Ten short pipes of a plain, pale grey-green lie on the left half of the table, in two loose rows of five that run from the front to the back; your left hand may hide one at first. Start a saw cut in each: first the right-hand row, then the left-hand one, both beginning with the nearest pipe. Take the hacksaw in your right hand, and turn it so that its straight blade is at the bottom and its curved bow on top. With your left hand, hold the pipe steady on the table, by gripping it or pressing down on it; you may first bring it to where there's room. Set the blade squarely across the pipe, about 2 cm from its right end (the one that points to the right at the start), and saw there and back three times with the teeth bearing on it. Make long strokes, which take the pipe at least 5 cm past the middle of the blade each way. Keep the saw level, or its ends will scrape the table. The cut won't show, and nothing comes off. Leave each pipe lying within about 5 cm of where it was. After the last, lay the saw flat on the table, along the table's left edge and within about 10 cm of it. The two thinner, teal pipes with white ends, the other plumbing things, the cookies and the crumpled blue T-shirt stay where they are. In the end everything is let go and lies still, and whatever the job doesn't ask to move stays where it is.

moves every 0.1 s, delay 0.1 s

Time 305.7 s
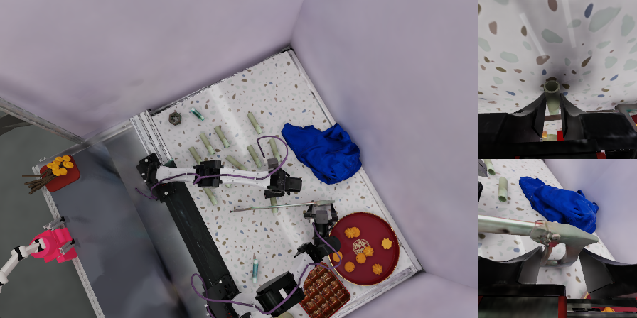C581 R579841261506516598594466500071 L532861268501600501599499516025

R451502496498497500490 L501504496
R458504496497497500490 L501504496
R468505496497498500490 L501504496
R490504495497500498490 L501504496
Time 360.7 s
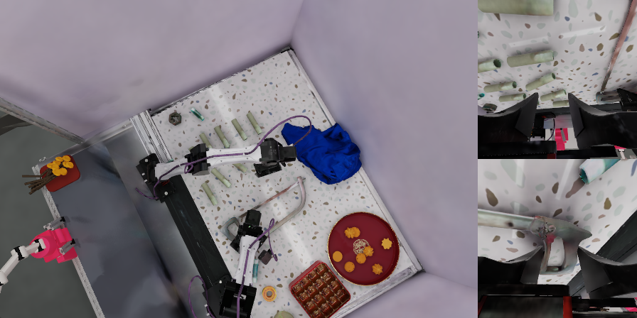C581 R499861220502596473437481425068 L514840296498600499533500406058

L504503498
L504503498
L504503498
L503503499
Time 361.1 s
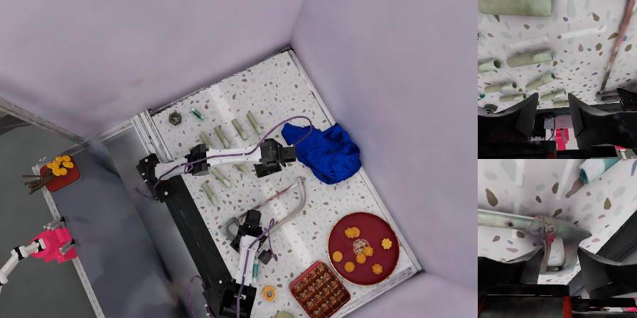C581 R499861220502596473437481425068 L514839296499600500532500405058

L502504501
L501505502
L501505502
L501505502
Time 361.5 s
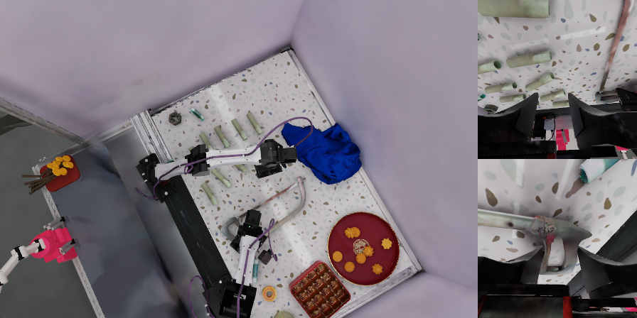C581 R499861220502596473437481425068 L514839295500600500531500405058

L501505501
L501505501
L500505501
L500504501
L499502501
hold
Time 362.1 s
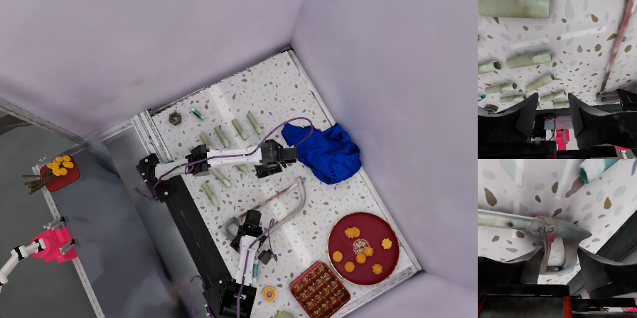C581 R499861220502596473437480425068 L514840296499600500531501405058

hold
hold
R501498501501499500517 L499500501500499501531
R501497501500499500517 L499500500500499501531
R500489495498499500516 L499500500500499501523
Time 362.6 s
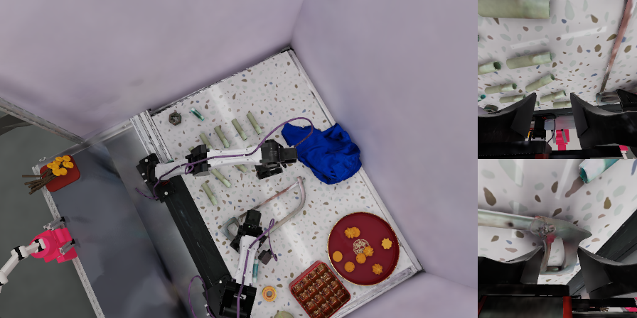C581 R498861219500596472438478424075 L515840296499600500531501405077

R505482496498501497500
R511470500501500495500
R517460507505498493500
R529458511513496492500 L500500492500504498500
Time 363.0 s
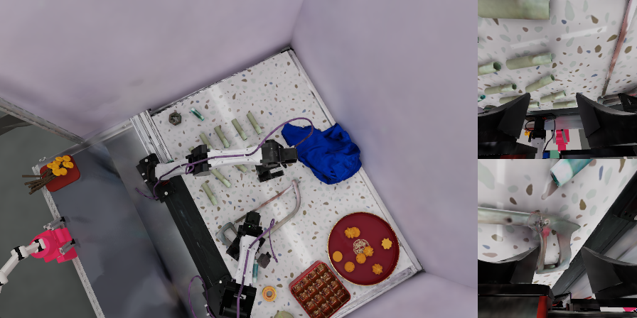C581 R494857213494593463443467425083 L515840296499600500531501405089

R539460510519494492500 L499502484500509497500
R548468503521494492500 L494504472500515498500
R553473499521494491500 L490498460500520496500
R553478495519493491500 L489488453499523494500
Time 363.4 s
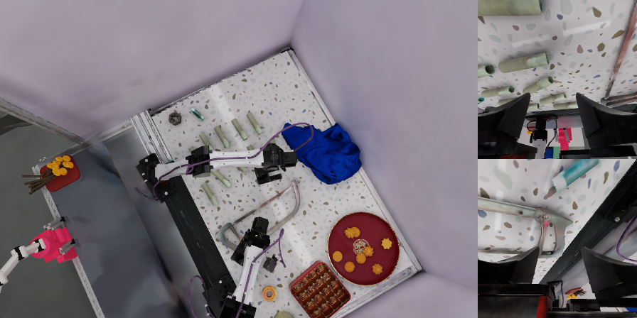C581 R499846211492596473449473419083 L513846292495600500525502403089

R552480492517493491500 L488483451499523493500
R553481491517493491500 L489484454499523493500
R553481490517493490500 L487490456499522495500
R555481489517494489500 L484494457499522496500
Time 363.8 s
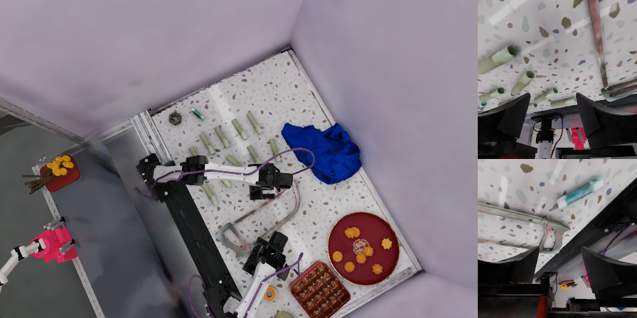C581 R509840205488598485454481413083 L509845277496600501503501400089

R556481487516494488500 L484495457499522496500
R558482486512493487500 L483493457499522496500
R561481485509492485500 L484491456498522495500
R564480486507491484500 L484491457498522496500
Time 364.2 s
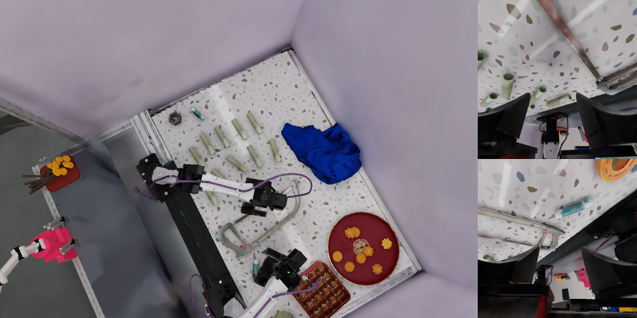C581 R518836198485599494459488409083 L504846264496600502482501402089

R565483484505491484500 L484493457498522496500
R565486482503491485500 L486494457498523497500
R565487479502491485500 L486496457498523498500
R565487478502492485500 L488498457498523498500
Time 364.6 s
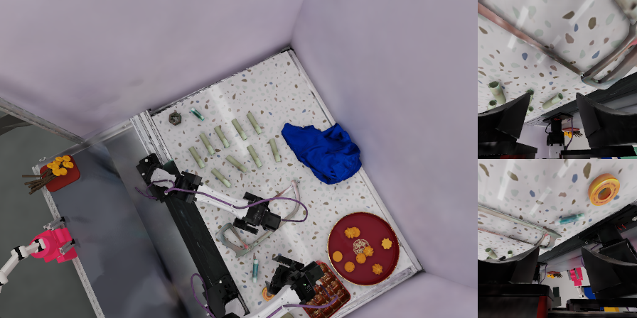C581 R529832192485599498469494405083 L499847250497600502461500408089

R565487477501493484500 L492500457498522498500
R563488478500494484500 L497503459499521499500
R559489479500496484500 L499507462499519500500
R550491484499498484500 L497507475500514502500
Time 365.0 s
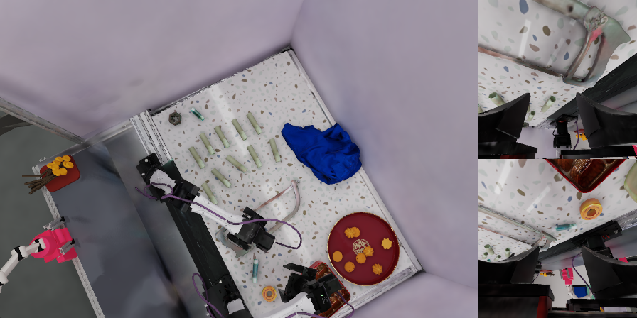C581 R540829186485599501477497403083 L497847237500600500443500418089

R547492485498499485500 L495506481501511502500
R545492486498500485500 L495503484500510502500
R546493487498502484500 L497501484500509501500
R544494486498503484500 L496502484500509501500
